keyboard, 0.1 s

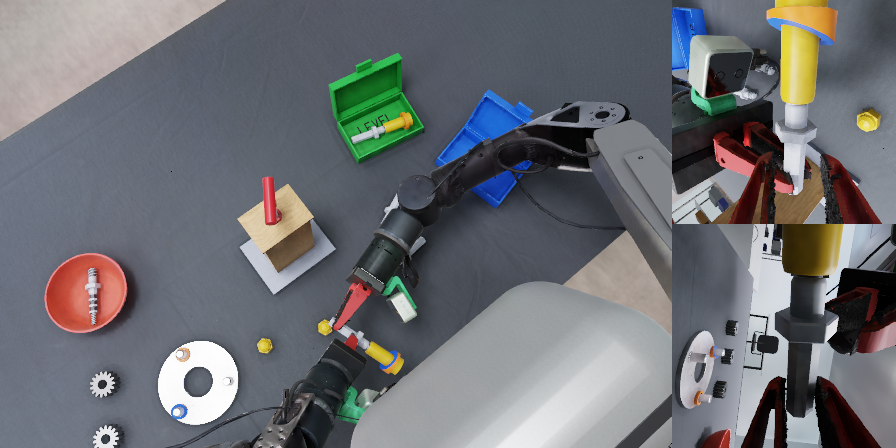R 1 766 69, -56 2 -83, 10 -99 -9, 13. L 12 748 32, 31 77 57, -48 64 -61, 28. Camera 919, 0 96 28, 100 0 0

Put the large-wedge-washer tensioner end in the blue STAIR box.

R> x13 L> f2 w1
